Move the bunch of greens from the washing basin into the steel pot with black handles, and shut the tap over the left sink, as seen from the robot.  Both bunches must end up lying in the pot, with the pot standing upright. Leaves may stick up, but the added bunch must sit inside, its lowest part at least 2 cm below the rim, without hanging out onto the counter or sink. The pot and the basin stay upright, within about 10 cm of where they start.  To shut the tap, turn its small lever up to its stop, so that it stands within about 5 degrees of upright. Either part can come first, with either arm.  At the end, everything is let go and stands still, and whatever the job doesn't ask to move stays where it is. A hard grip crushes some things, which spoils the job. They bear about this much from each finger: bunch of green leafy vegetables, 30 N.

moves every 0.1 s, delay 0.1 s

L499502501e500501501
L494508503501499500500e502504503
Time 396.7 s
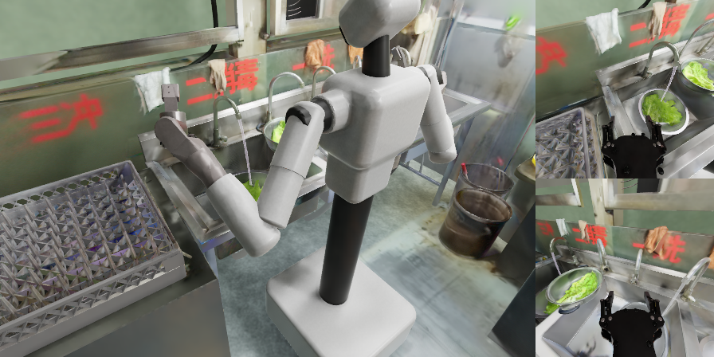C537 R607632599418526551552498585070e656653494 L429633474482558580598503520071e497636377

L489516507503497500500e504508505
L485525511504495499500e506512508
L484534517505495498500e507515512
L484540523506494498500e508518516
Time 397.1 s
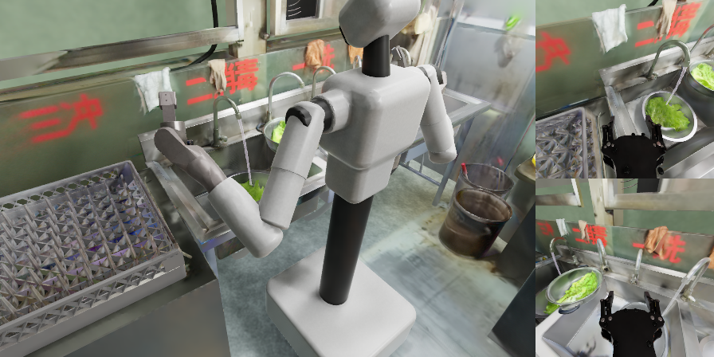C537 R607632599418526551552498585070e656653494 L424640477477554581597503525071e499640380

L486546530507493498500e509520519
L490549537508493497500e510521522
L496552543508493496500e510521525
L502552549508493497500e510521527
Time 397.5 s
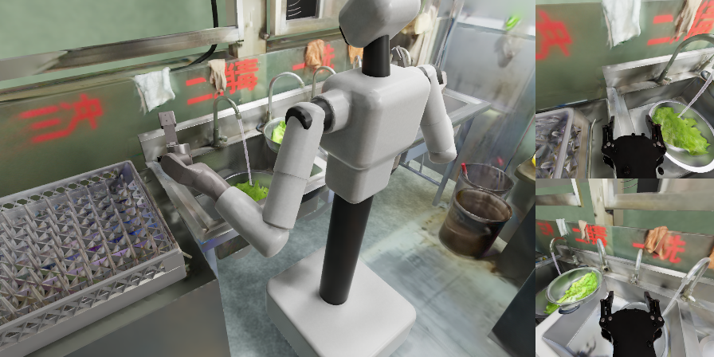C537 R607632599418526551552498585070e656653494 L417661491468546583593498538071e503648388

L510550555508493496500e511520529
L518548559509493496500e511519531
L525542562508493496500e511517532
L532538562507493495500e511515532
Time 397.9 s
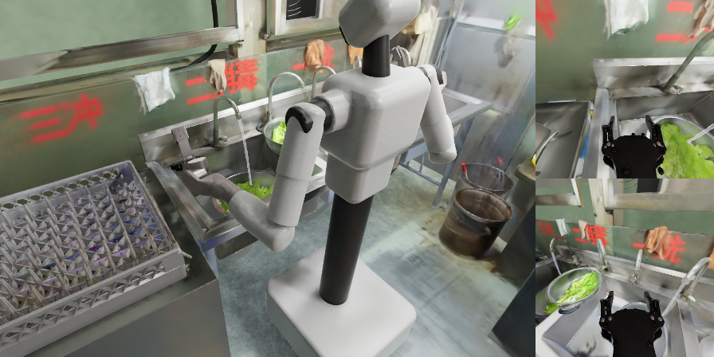C537 R607632599418526551552498585070e656653494 L420677509460538583588491547071e507655398

L536529560507494496500e510513531
L539524555506495496500e509510529
L539518549505496496500e508508527
L536513543504497497500e507506524
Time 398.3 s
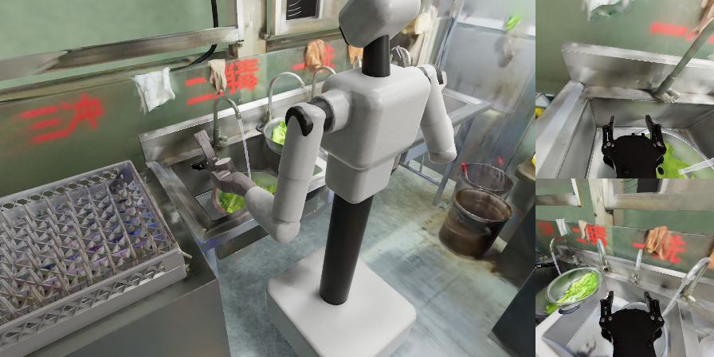C537 R607632599418526551552498585070e656653494 L434689531453533582582482554071e511660410

L531509535504497498500e505505520
L524506525503498498500e504503515
L515503515e502502509
L506501506e501501504
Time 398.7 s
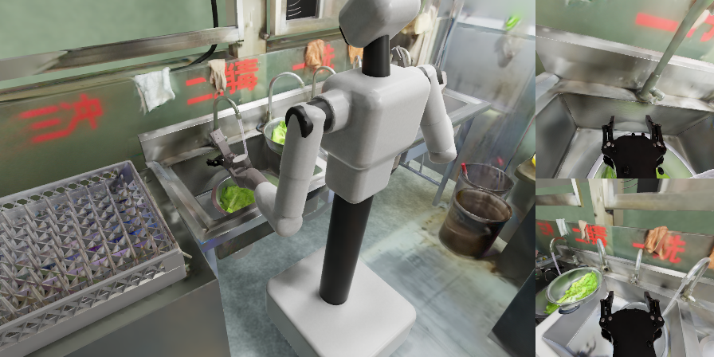C537 R607632599418526551552498585070e656653494 L445692543451531582579477556071e513662417

L501500502
hold
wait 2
L497499505
L494497510
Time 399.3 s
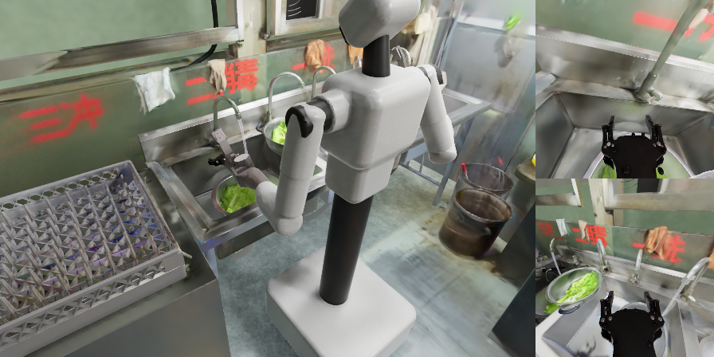C537 R607632599418526551552498585070e656653494 L445692544451531582579477556071e513662418

L493496513
L493496514
L493497513
L493496513
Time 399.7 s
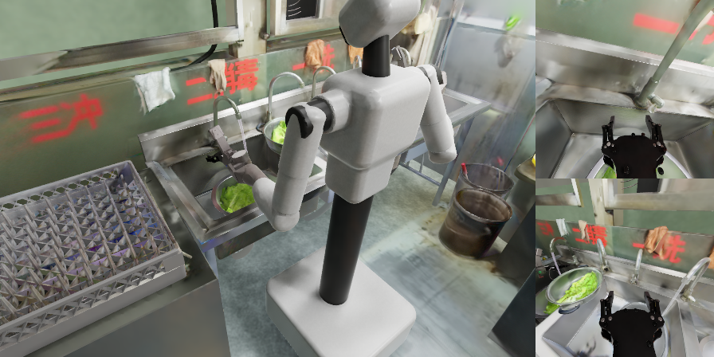C537 R607632599418526551552498585070e656653494 L442690549451531582579477556071e511662423

L495498511
L498493508
L499489505
L499485505
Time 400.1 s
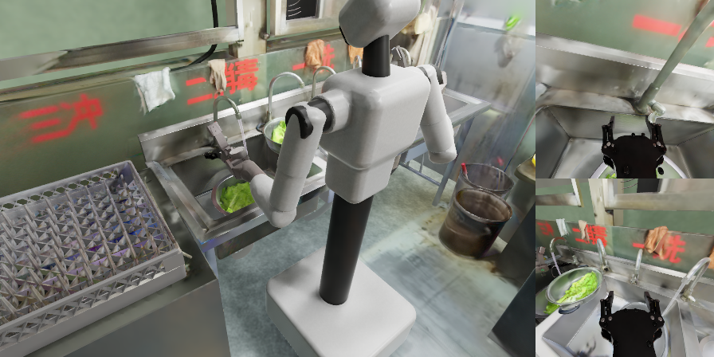C537 R607632599418526551552498585070e656653494 L440689552451531581579477556071e509662426

L499483505
L498482505
L497482505
L498487504
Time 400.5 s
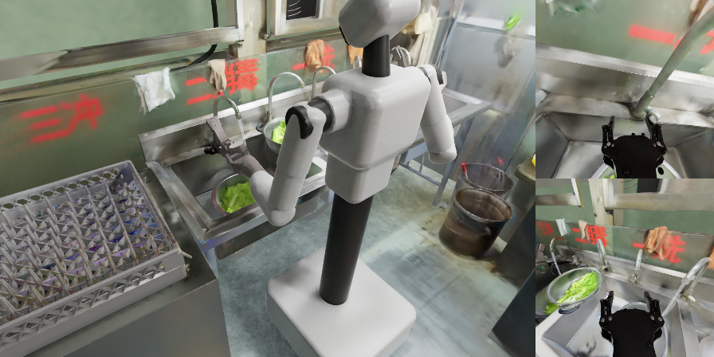C537 R607632599418526551552498585070e656653494 L440683554451532581579477556071e509661428

L501488506
L504489508
L506487510
L508487511e495498505
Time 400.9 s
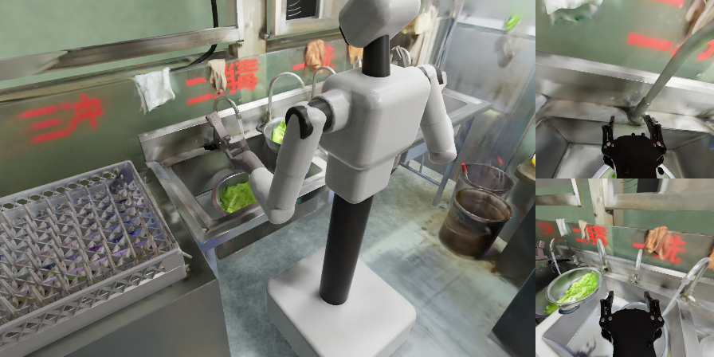C537 R607632599418526551552498585070e656653494 L440680556451531581579477557071e508661429

L508487511e494498505
L508487511
L506491508
L505494506
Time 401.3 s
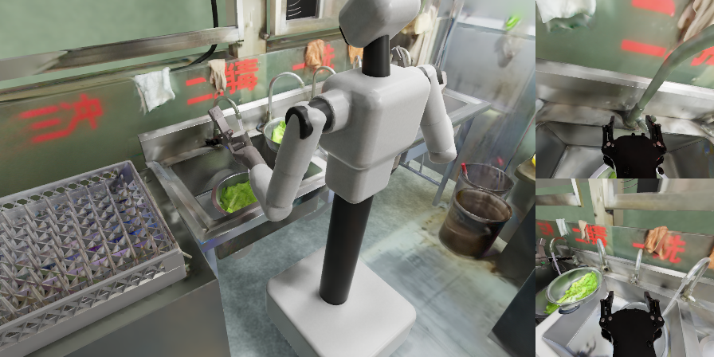C537 R607632599418526551552498585070e656653494 L442676559450532580578478558070e507661431

L506495505
L506495505
L506495505
L506496505
L506496505
L506496505
L506496505
L506496505
L505496505
L505496505
L506496505
L506496505
L506497504500503502500e498500499
L507502502498509508500e489498489
L511511499495517515500e476493476
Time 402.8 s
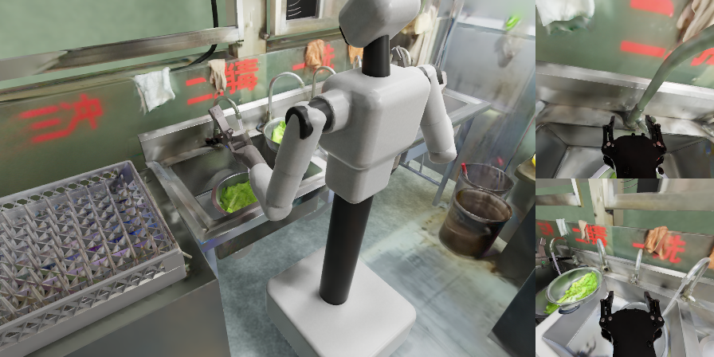C537 R607632599418526551552498585070e656653494 L442675559450531581580481556069e505660430

L517528490490525520500e466488464
L524548478483531521500e462482458
L519562459479532522500e461475455
L514567444477531520500e462470457
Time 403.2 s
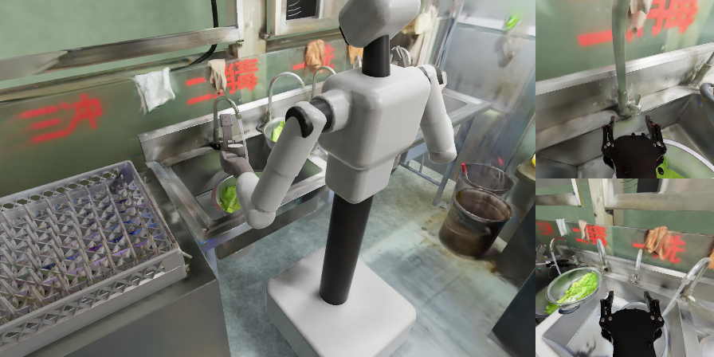C537 R607632599418526551552498585070e656653494 L451689553479535591597516516070e492654416

L511568435475528515500e468469463
L506557438478522511500e476473472
L501536456486513507500e485482483
L499516479494505503500e494492492
